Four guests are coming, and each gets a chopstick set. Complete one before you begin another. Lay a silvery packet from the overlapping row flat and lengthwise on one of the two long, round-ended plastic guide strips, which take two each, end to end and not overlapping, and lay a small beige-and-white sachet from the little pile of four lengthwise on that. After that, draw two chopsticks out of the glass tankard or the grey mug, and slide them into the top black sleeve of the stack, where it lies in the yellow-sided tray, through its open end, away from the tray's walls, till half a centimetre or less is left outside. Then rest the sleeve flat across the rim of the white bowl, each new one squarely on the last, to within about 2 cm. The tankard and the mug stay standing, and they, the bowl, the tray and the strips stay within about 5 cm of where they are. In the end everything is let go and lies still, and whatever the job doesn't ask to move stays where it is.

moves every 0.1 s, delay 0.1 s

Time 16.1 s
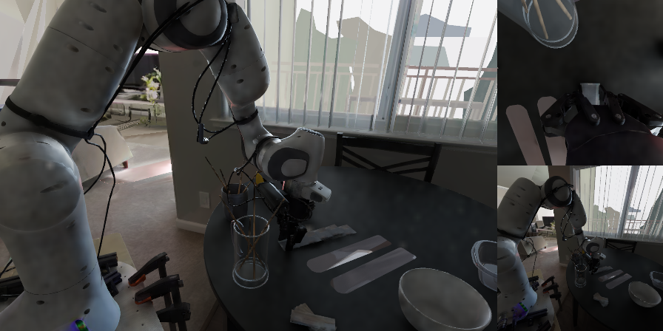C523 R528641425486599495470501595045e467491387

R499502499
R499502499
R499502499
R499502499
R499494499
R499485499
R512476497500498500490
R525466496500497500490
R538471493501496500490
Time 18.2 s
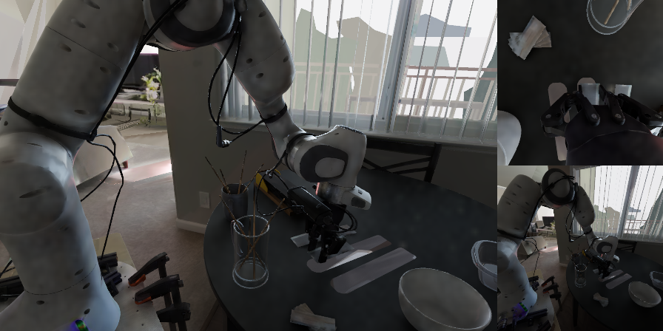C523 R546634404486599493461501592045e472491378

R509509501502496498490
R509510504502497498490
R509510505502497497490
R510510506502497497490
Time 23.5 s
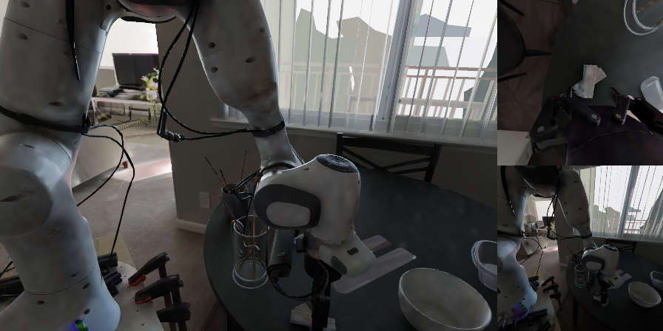C523 R536634360501600500524500597089e465479363

R496501500
R496500501
R496500501
R497500501
R498499501
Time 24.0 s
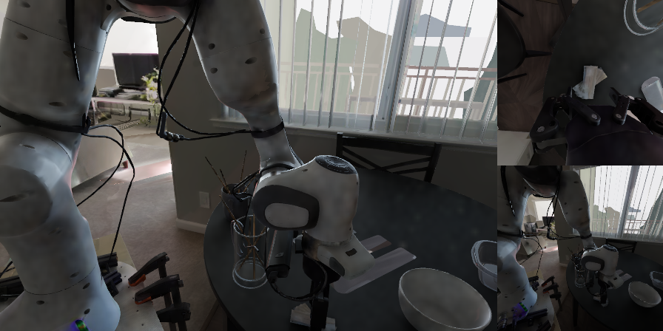C523 R535635360501600500525500597089e465479363

hold
hold
hold
hold
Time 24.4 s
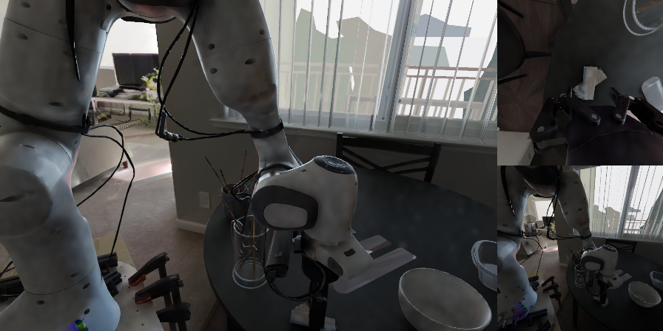C523 R535635360501600500526500597089e465479363

hold
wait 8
R499507499
R498513499
R498516499
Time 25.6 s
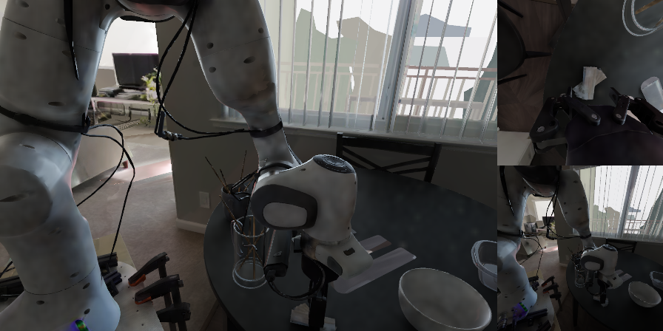C523 R535635360501600500526500597089e465479363

R500519499
R502519498
R503519498
R504519498
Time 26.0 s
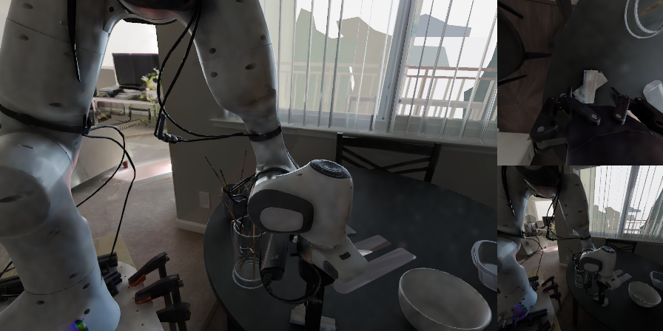C523 R533637360500600500526500597089e466480363

R505518498
R506518498
R507516498
R508513498
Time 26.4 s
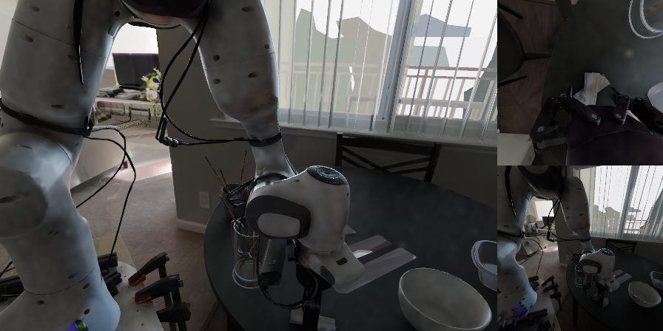C523 R532640360500600500527500596089e468482363

R509511499
R509509499
R508508499
R507508499
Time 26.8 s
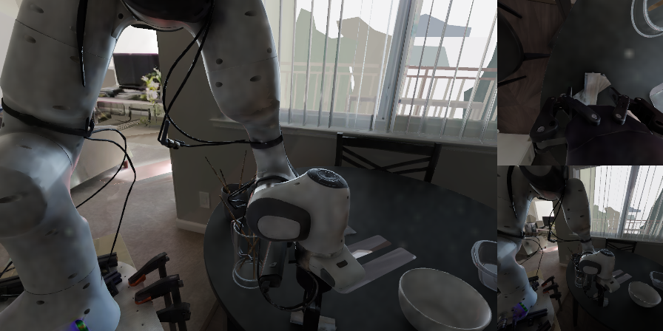C523 R533641360500600500526500596089e469483363

R505506499
R503504499
hold
hold
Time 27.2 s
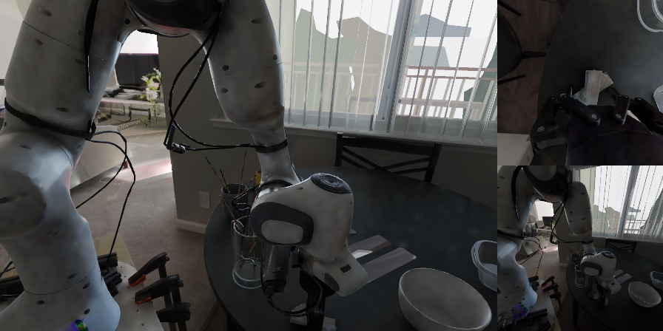C523 R535644360501600500525500597089e471485364

R499498500
R499498500
R499498500
R498498500
R498498500
R498498500
R498498500
R498498501
R498498501
R498498501
R498498500
R498498500
R498498500
hold
